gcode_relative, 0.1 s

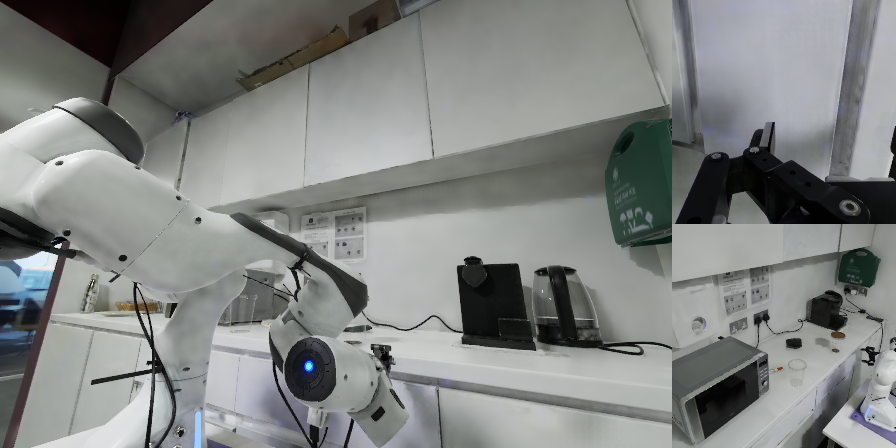R 257 -361 347, 95 4 -30, 30 3 95, 88. Camera -365 -583 530, 83 49 26, 50 -86 2

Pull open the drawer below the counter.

G91 G1 X0.1 Y0.2 Z-3.1 A0.4 B0.1 C-0.2 S87.6
